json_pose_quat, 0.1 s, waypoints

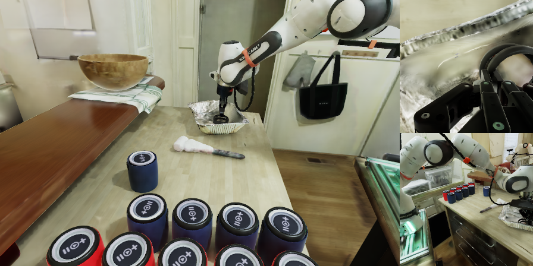R 710 -332 40, 9 -18 -98, -27 94 -19, 5. Camera 372 624 440, 38 -80 -45, -89 -45 4
{"arm": {"position": [0.710, -0.332, 0.040], "rotation": [0.031, -0.138, 0.985, -0.094], "gripper": 0.005}}

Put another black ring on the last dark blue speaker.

{"arm": {"position": [0.693, -0.324, 0.104], "rotation": [0.031, -0.135, 0.985, -0.098], "gripper": 0.000}}
